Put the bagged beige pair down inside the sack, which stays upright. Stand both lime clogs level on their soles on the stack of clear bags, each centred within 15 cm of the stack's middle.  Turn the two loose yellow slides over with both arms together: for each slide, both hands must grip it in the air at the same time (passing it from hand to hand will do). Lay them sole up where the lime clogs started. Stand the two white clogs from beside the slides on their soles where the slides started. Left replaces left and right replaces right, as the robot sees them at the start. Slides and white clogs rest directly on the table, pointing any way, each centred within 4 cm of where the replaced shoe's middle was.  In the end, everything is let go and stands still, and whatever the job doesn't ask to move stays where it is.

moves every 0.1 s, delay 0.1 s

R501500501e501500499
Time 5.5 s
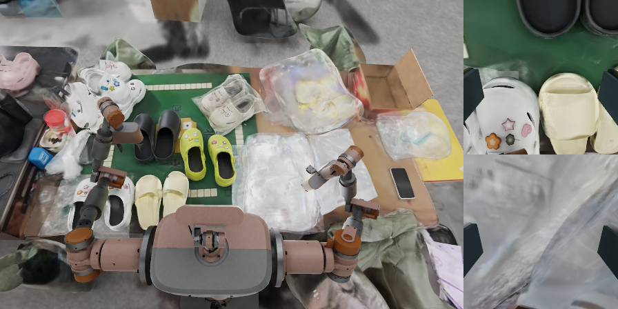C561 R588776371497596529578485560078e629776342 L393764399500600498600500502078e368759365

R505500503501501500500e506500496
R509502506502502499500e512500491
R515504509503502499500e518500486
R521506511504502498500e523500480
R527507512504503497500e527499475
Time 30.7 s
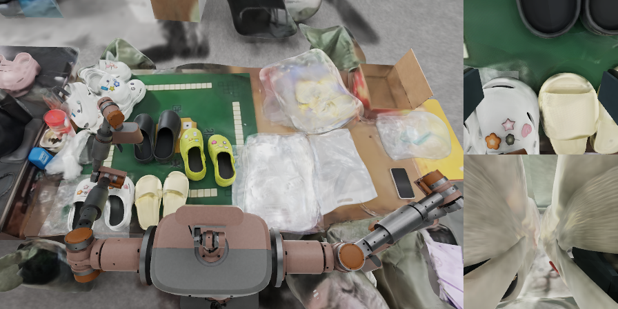C561 R638855296471595485445496584043e669704320 L393764399500600498600500502078e368759365

R493542489504503497490
R494543490503505497490
R493544492502506498490
R493545493501507498490
R492545493500507499490
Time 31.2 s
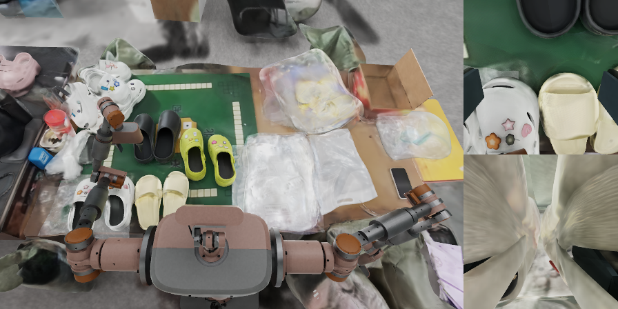C561 R635874292474596492451494587043e671724317 L393764399500600498600500502078e368759365

R490545493500508499490
R487544495500509500490
R485543495499510501490
R485542495499509502490
R486540496500508502490
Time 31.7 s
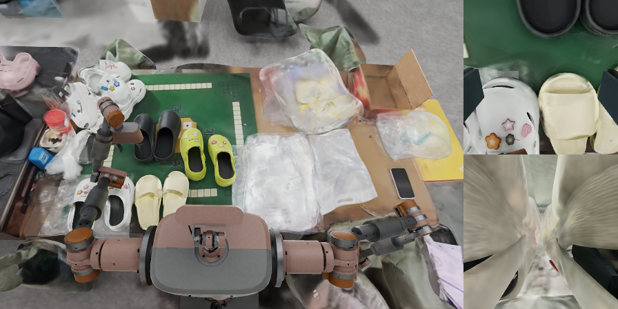C561 R630897290474596496464494593043e669745311 L393764399500600498600500502078e368759365

R492531497500505500490
R496523498
R498515500
R499510500
R500505500501501500530
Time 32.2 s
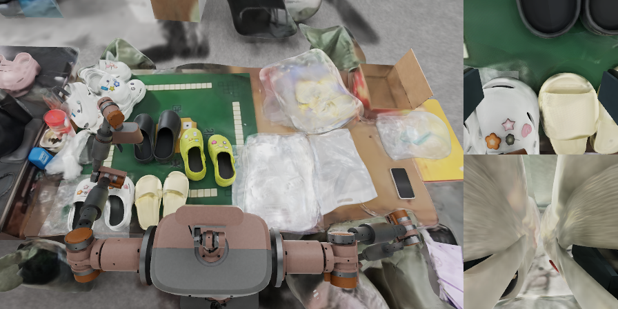C561 R627910290473596497470494595043e666758306 L393764399500600498600500502078e368759365

R500502500501501500530
R499501500500500500522
hold
hold
hold
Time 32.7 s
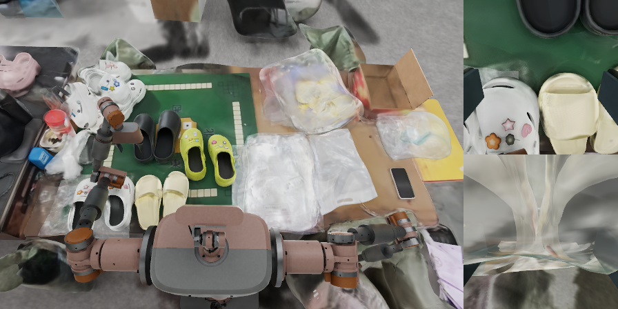C561 R626910289473596498470494595072e666757306 L393764399500600498600500502078e368759365

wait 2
R505487501500498500500
R509475501500496499500
R515459502500494499500
R518448503500492499500
R520442505500491499500
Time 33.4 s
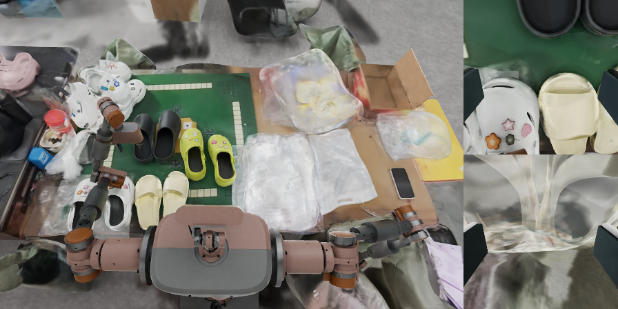C561 R630898290473596496463494593072e669747310 L393764399500600498600500502078e368759365

R518440506500490499500
R515439507500490500500
R513437508500490501500
R514435510499492500500
R516435510499494499500
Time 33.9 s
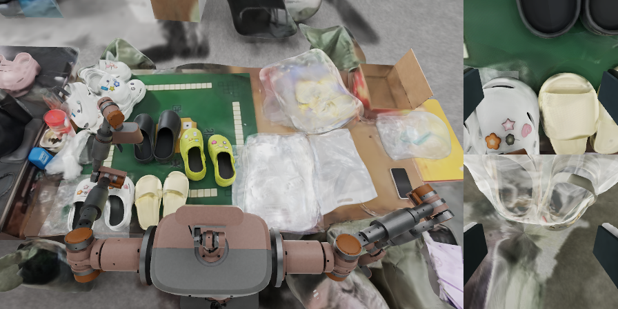C561 R638864293474596490447495585072e670712317 L393764399500600498600500502078e368759365

R519433512499497498500
R521432512499500496500
R521429512499500496500
R519427512499499496500
R516426512501500497500
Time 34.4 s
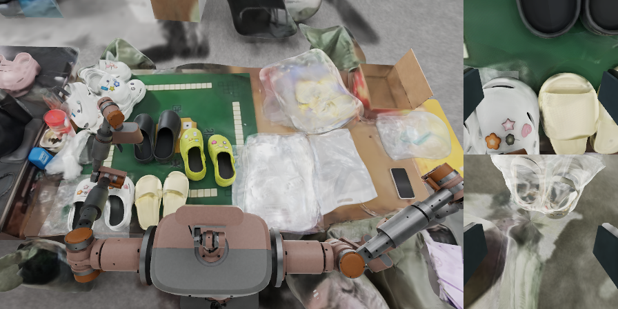C561 R646830298479597486445500583072e660676315 L393764399500600498600500502078e368759365

R513425511
R511424511502500498500
R510424512502499497500e446438464
R501426518502497497500e439445470
R493428523503495496500
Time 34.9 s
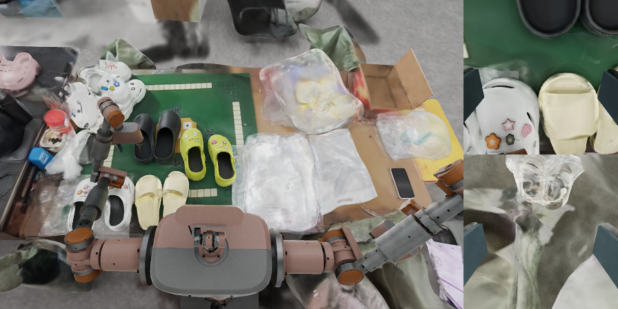C561 R650792303481597487444500583072e637644300 L393764399500600498600500502078e368759365

R479437532504490496500
R467445538505487496500
R456456543505484496500
R451464545505482495500
R447468545505481495500
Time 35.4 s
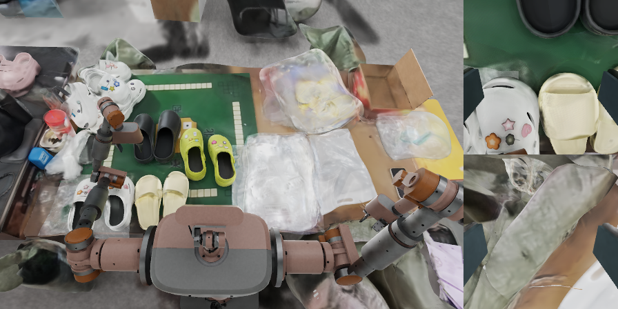C561 R632766323490599492426498567072e606628290 L393764399500600498600500502078e368759365

R446470545505481496500
R444474544505482497500
R442477544505483497500
R438482542505483497500
R437486541505483498500
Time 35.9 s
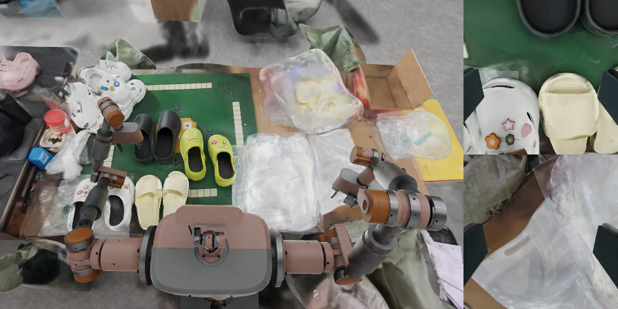C561 R604754345497600498409498541072e585626288 L393764399500600498600500502078e368759365

R435491539504484499500e484502508
R433494537504486499500e490502513
R430500534503486500500
R429504532503486501500
R430507531503487501500e484507528
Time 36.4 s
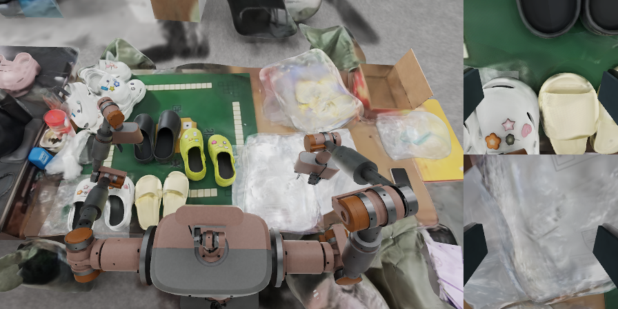C561 R570751364498600505402497517072e574627295 L393764399500600498600500502078e368759365

R430508530503488501500e486508531
R429508530503487501500
R429509529503488501500
R429510529503488501505e480516536
R429510529503488501505e493518545
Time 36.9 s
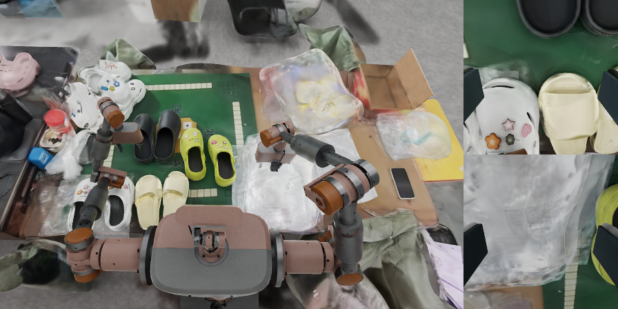C561 R534755380495599510400495497075e564633311 L393764399500600498600500502078e368759365

R431509528502488502500
R434508526502489502500
R449507521502492501500
R461506515501493501500e502520535
R480503507500496501500e503512520
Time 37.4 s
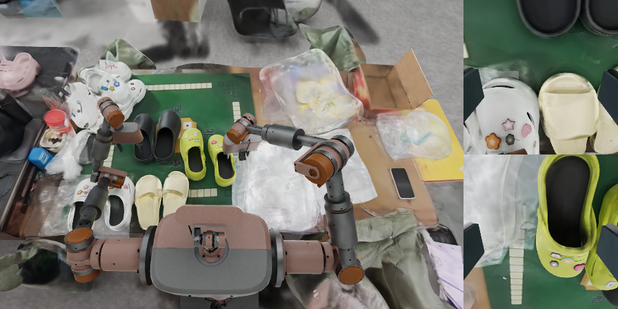C561 R506759393491599513402494481076e562642329 L393764399500600498600500502078e368759365

R493501501
hold
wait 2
R502512498500500499493
R503524496500499499493
R506540492500499500482e502511516
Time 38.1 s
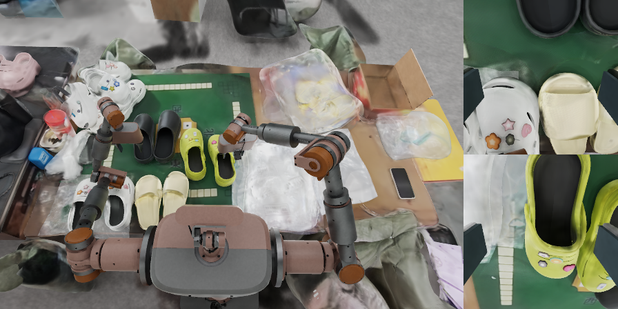C561 R504762393490599513402493479072e562645334 L393764399500600498600500502078e368759365

R508550490500499500483e504516522
R507551489499498500484
R505548492499498500489
R502539497500499499495e502523525
R499531500e504522524
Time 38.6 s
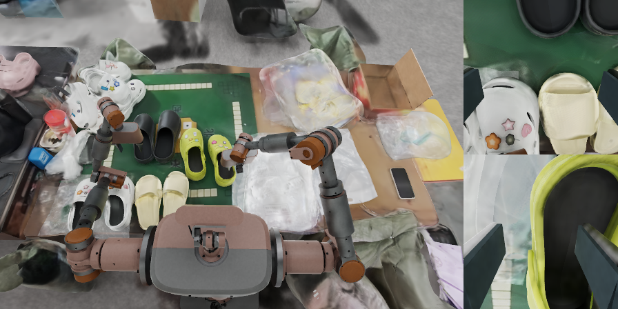C561 R507786390491599513403494478046e562654344 L393764399500600498600500502078e368759365

R498522501
R499516501
R499508501500500500460
R500503500500500500460e513509512
R500501500500500500474e514508511
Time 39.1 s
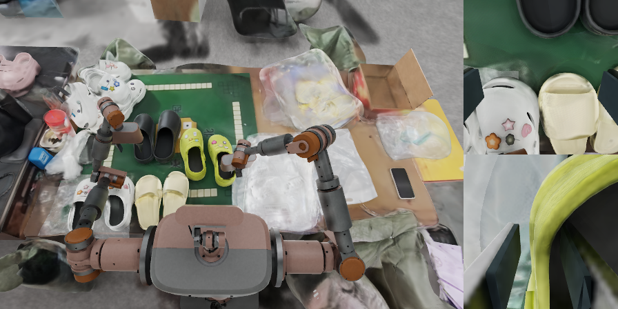C561 R506793390491599513403494477009e562660351 L393764399500600498600500502078e368759365

R499500499499499501491
R499500499499500500493
R500500500500500500493
R500500500500500500494
hold
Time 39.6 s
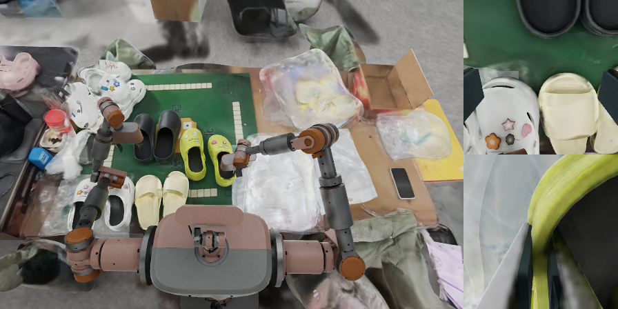C561 R506793390490599512403493477007e565661353 L393764399500600498600500502078e368759365

hold
R501489500
R502478500
R504463501
R506453502e534487494
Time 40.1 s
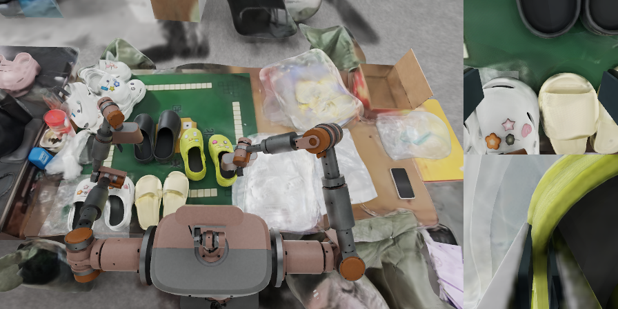C561 R508786389491599511403494477007e572658351 L393764399500600498600500502078e368759365

R522456501e547487494
R537463500
R553478500
R562490500
R566496500
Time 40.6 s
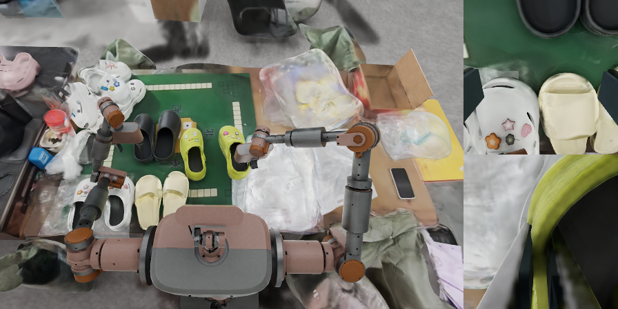C561 R528771389491599511403493476006e594652345 L393764399500600498600500502078e368759365

R566497500
R566497500500500501494
R567497499
R566497499e547499472
R566497499e543500470
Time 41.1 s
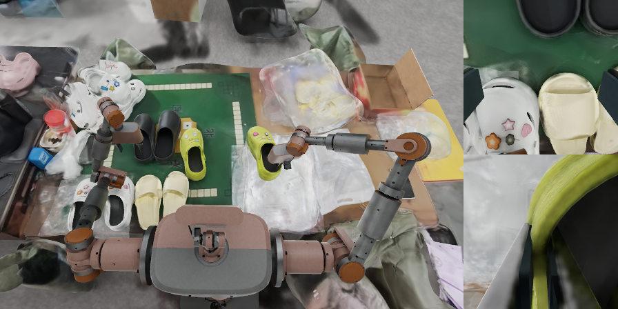C561 R561770388490599511404493474006e621652335 L393764399500600498600500502078e368759365

R565498500
R565500500501501500495
R552510500
R540519499
R525523499
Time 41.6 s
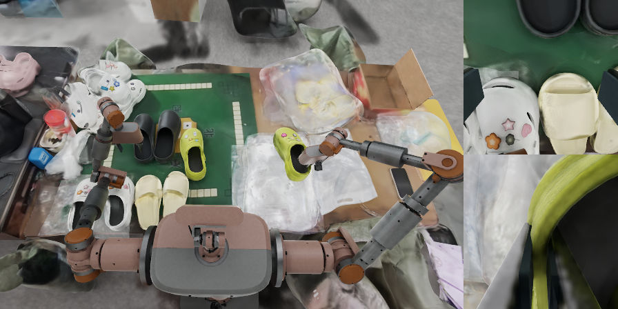C561 R589773387490599512403493475006e638655324 L393764399500600498600500502078e368759365

R516524500
R507518499
R503512499e495499506
R500506500499500500524e494497504
R500502501499500500524
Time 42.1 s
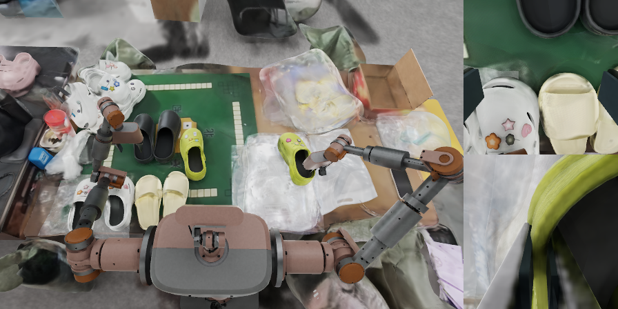C561 R593781387490599512403493475018e641658325 L393764399500600498600500502078e368759365

R500500501500500500511
hold
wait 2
R502488498
R503476495
R499460494
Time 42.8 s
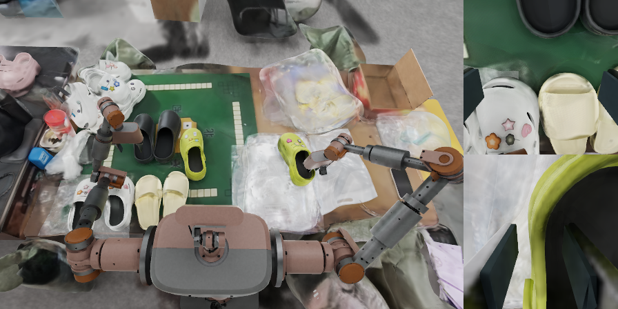C561 R594779386490599511403493475029e640657324 L393764399500600498600500502078e368759365

R496448493
R478446498
R462448502
R444464506501499501508e461476508
R434479509500499502508e452478519
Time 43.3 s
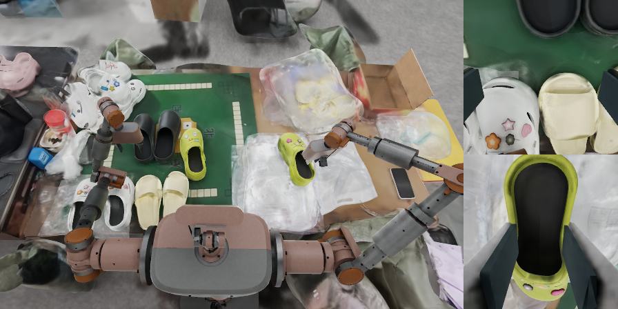C561 R583755385490599511403493476032e636650316 L393764399500600498600500502078e368759365

R429495510500499502509
R427503511500499503506
R426508510499499503508
R426508511499499503507
R426508511499499503509
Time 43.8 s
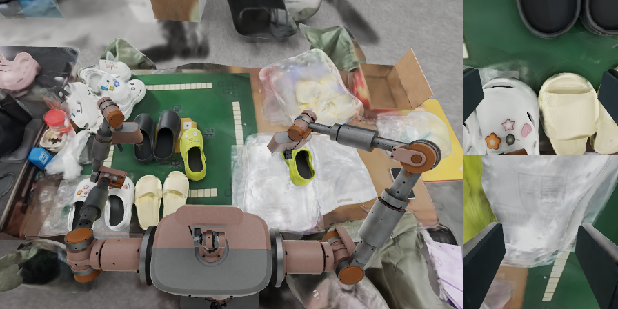C561 R544754391484598511404487476049e609644331 L393764399500600498600500502078e368759365

R426508511499499503507e442505526
R426509510499499503508e442509523
R427509510499499502507
R426509510499499503509
R425509510499499503507
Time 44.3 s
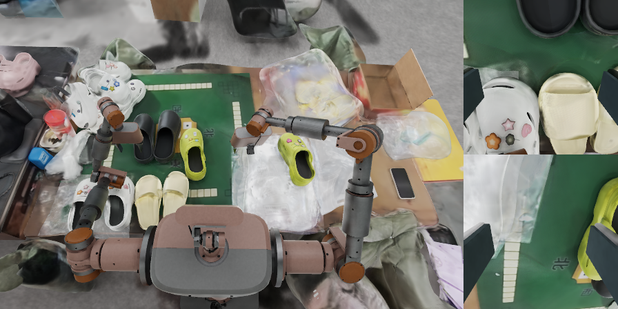C561 R510757397479597510405482476065e584649343 L393764399500600498600500502078e368759365

R429509510499499503508
R432508509499500503506
R447507507500500502505e469529517
R459505504500499502500e480527516
R479503502
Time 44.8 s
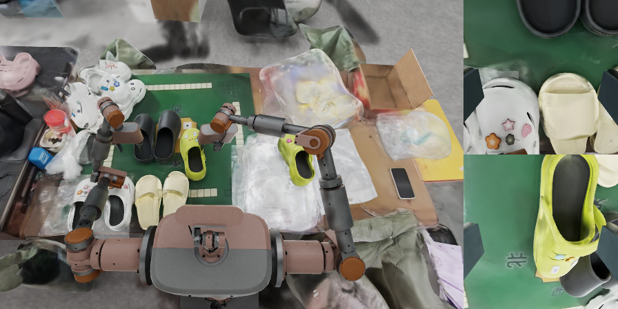C561 R477760403474596509406477475077e563661352 L393764399500600498600500502078e368759365

R493501500
hold
hold
R499511497500500500492
R498523494500500500492
R497539490500499499481
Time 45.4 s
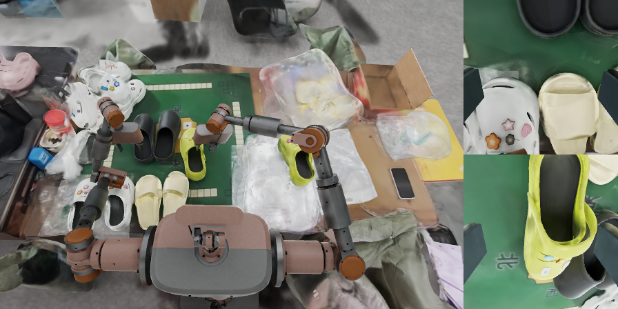C561 R475763402473596508406476475072e561666355 L393764399500600498600500502078e368759365

R497549488500498499483e501525517
R496549488499498500484e502530520
R495545489499498500489
R494536495500499500495
R494529499
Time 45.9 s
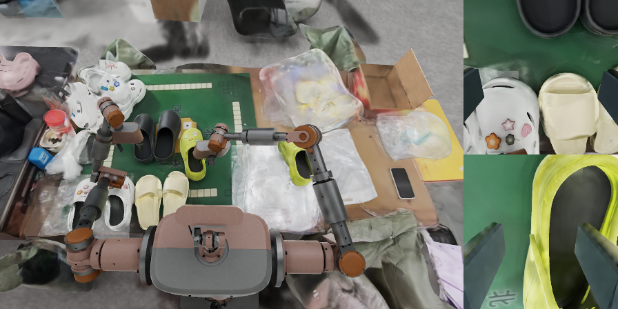C561 R473787398474596508406477474046e560678362 L393764399500600498600500502078e368759365

R495521500e502527513
R495515500e503523510
R497508499499499500460
R499503500499500500460
R500500500500500500474
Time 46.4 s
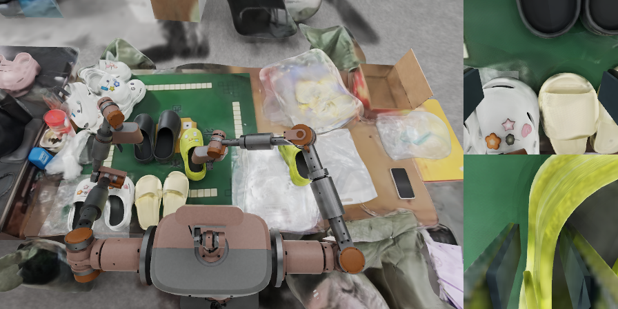C561 R471793397474596507407477473018e561687366 L393764399500600498600500502078e368759365

R500500500500500500491e505506503
R500500500500500500493e505506504
R499500500500500501495
R499500500500500500495
R500500500500500500495
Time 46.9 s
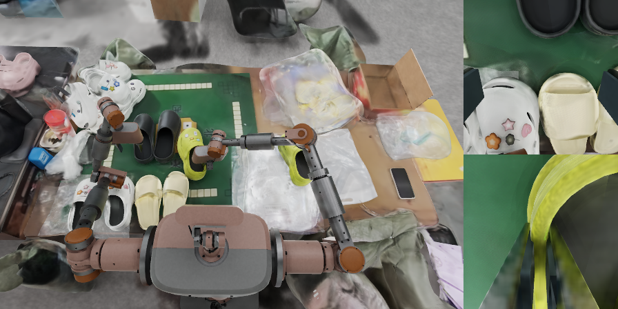C561 R471794398474596507407477473005e561689367 L393764399500600498600500502078e368759365

hold
hold
hold
R501488500 L494497497500502500500
R503476500 L489494494500504500500
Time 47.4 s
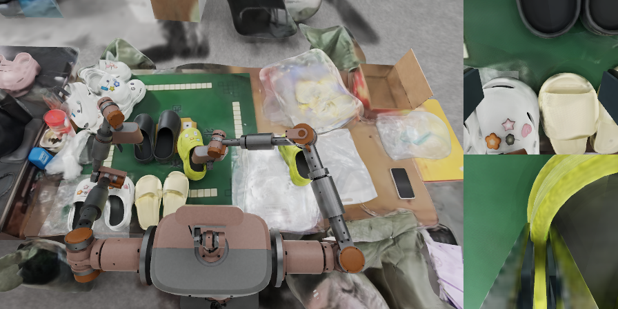C561 R471793397474596507406477473005e562688367 L393764399500600498600500501078e367758365

R505461500 L482490490500505500500e472489495
R508451500e518480496 L477487487501507500500e463485493
R527456495501500499496e534476496 L472486486501508500500
R544466489 L474486486500508500500
R560482485501500498496 L474486486500507500500e465483489
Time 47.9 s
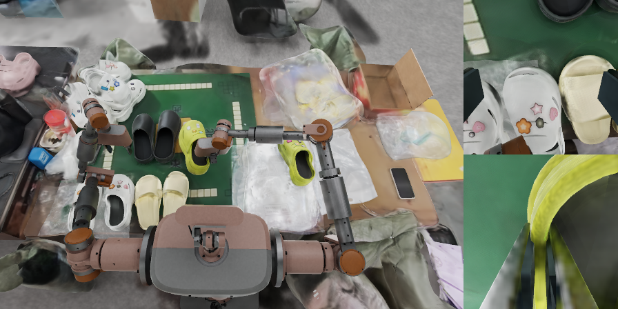C561 R478774395474596507406477473005e572679365 L383759393500600498599500489078e356754363

R566492484501501497496 L475486486501507500500e458479486
R569497482501501497496 L472486485501507501500
R569498483501501498496 L473486486500507500500
R569498483501500498496 L474486486500507500500e466480482
R569498482501500497496e550477470 L475486486501507500500e460476478
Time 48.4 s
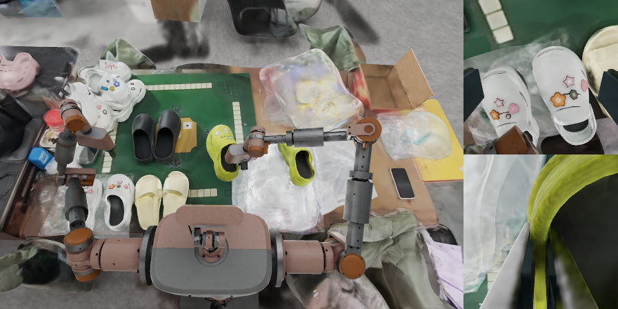C561 R512771386479597508405482474005e600667357 L370752386500600498597499475078e341747357

R569498482501501497496e547477466 L473485486501507501500
R569498482501501497496 L473485486500507500500
R568498482501501498496 L475486486500507500500e470479476
R567499482501501498496 L477487487501506500500e467476472
R557509487e537495467 L480490489500504501500
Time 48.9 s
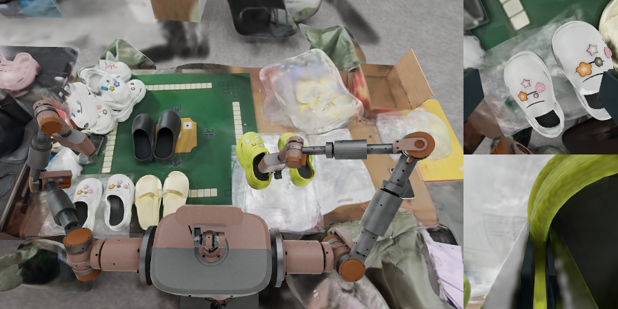C561 R546771376484598509404487474005e625660342 L358745379500600500592500461078e326737347

R546518492500501499496e525498476 L485493492500503500500
R531523496 L493496496e486488486
R519525498 L498499499e487487487
R508519499
R503513499
